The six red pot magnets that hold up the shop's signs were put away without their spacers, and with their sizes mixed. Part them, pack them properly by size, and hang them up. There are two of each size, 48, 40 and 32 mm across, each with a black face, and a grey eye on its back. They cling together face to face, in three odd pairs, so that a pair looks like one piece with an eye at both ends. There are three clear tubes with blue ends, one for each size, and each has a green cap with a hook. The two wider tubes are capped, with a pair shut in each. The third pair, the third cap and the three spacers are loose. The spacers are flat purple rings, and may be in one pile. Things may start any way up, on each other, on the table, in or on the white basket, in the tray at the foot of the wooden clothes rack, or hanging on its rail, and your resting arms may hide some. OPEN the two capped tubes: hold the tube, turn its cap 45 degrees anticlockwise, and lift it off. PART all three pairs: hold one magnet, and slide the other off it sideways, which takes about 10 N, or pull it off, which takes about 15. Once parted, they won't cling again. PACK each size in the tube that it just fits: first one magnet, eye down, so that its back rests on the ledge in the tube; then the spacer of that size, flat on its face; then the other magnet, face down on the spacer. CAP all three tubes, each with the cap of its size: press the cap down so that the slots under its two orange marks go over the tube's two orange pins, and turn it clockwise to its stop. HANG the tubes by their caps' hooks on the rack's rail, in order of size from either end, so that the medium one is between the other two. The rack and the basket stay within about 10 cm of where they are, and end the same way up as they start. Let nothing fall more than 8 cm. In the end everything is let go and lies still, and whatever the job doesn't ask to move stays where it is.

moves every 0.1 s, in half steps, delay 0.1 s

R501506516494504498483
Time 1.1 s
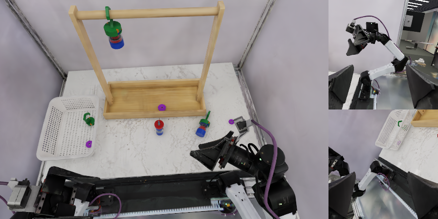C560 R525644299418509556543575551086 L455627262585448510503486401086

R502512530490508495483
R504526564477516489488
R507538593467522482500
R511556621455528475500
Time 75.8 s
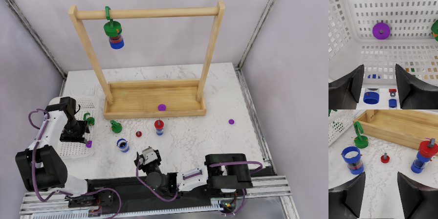C560 R475705318457508590590497543053 L402720338484599496498504600051

L486540503504496506500
L486522501502498506500
L488512501502498506500
L488508497500498506500
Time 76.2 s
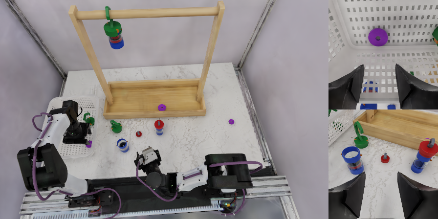C560 R475705318457508590590497543053 L402724339484599498498502600051

L488506493500498506500
L488506491498498506500
L488506491498498506500
L490504493
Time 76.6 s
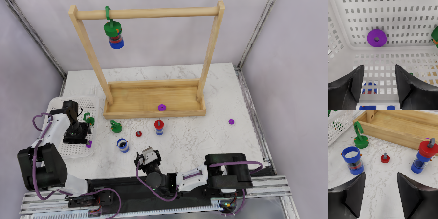C560 R475705318457508590590497543053 L402724338483599498498502600051

L490500495
L494500498
L496498500
hold
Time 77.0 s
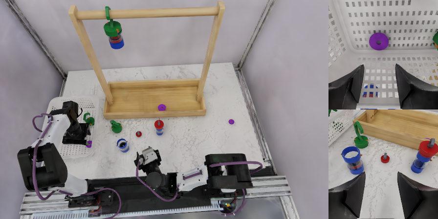C560 R475705318457508590590497543053 L401725338481598497497503600051

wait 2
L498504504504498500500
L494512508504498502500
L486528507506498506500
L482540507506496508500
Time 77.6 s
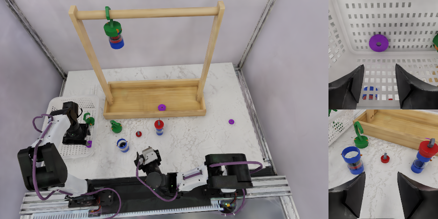C560 R475705318457508590590497543053 L400726338480598498496502600051

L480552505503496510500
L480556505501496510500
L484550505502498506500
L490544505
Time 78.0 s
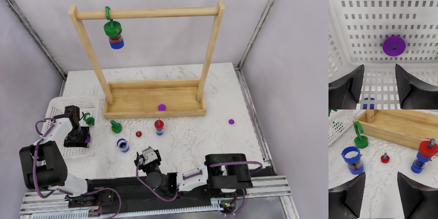C560 R475705318457508590590497543053 L398734337477597497494502600051

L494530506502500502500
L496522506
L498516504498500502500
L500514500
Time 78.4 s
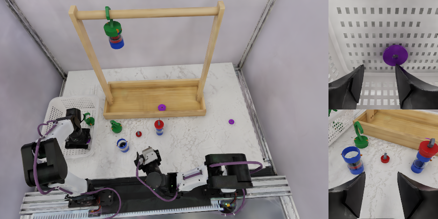C560 R475705318457508590590497543053 L397737337476597498494500600051

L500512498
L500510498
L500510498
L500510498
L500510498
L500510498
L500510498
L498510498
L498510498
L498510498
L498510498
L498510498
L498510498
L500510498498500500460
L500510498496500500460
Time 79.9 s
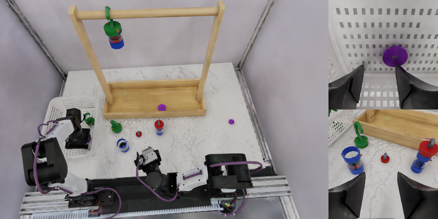C560 R475705318457508590590497543053 L397737338475597499493499600041

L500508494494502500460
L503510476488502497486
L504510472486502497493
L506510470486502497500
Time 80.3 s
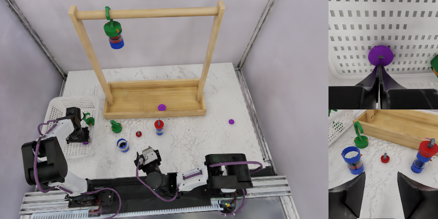C560 R475705318457508590590497543053 L396737341475597503492495600000

L506510472486504497500
L506508472486504497500
L506508472486504497500
L506510472486504497500
L506508472486502497500
L506510472486502497500
L506510472486502497500
L506508472486504497500
L506508472486504497500
L506508472486504497500
L506508472486504497500
L506510472486502497500
L506508472486502497500
L506508472488502497500
L506508472486504497500
L506508472486504497500
L506508472486504497500
L508502474486504495500
L509496479484506493500
L495490486487508483540
L482486493489510475540
L470484500494506474540
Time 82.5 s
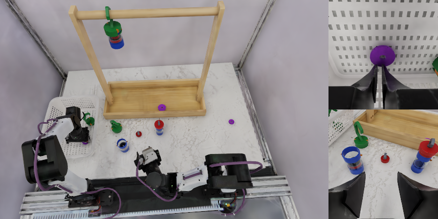C560 R475705318457508590590497543053 L395737338479598496493502600037

L467484518503504478517
L485484519505506484513
L499484516507508488506
L505484514506508492500
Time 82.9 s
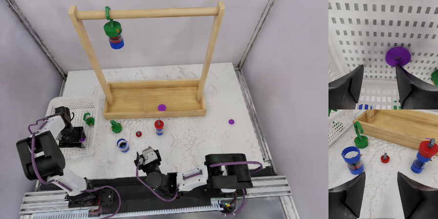C560 R475705318457508590590497543053 L390737339485599494491504600053

L507484516506508492500
L507484516508506494500
L507484516508506494500
L505484516508504494500
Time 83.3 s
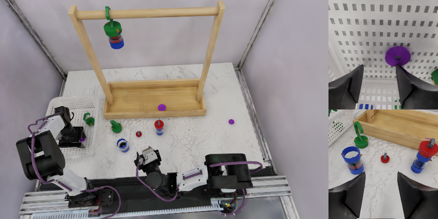C560 R475705318457508590590497543053 L390737339486599495493504600053

L503486514506504496500
L499486512506502498500
L500492506
L500496500
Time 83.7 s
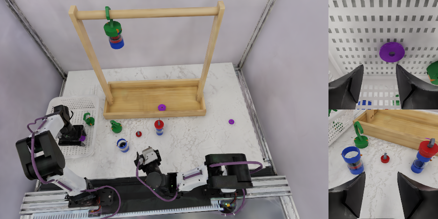C560 R475705318457508590590497543053 L391736341488599498495502600053

L500496500
L498496500
L498496498
L498496498
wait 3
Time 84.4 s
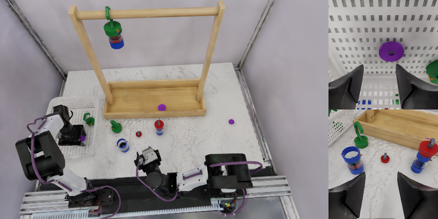C560 R475705318457508590590497543053 L391736341488599499495501600053

hold
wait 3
L498502498498506500500
L498502500498512502500
L494500504500526502500
